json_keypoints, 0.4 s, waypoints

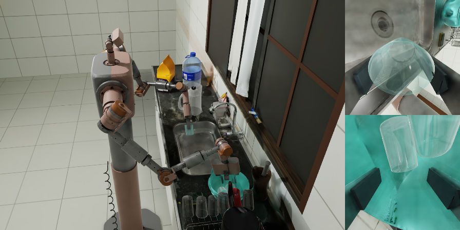R 598 -401 170, 25 -3 -97, -92 31 -25, 66. L 464 114 173, -1 -70 -71, -13 -70 70, 56. Camera 111 -1550 1445, 12 82 -56, 99 -14 0
{"right": {"points": [567.7, -398.0, 286.1, 637.7, -414.9, 180.9, 558.6, -387.8, 159.3]}, "left": {"points": [465.0, 197.9, 258.9, 458.8, 86.7, 200.1, 469.0, 140.6, 146.9]}}

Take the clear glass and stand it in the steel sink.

{"right": {"points": [566.7, -400.5, 283.2, 636.9, -417.0, 178.1, 558.3, -390.0, 156.5]}, "left": {"points": [464.7, 197.9, 257.9, 458.8, 90.2, 194.3, 468.5, 142.1, 145.9]}}
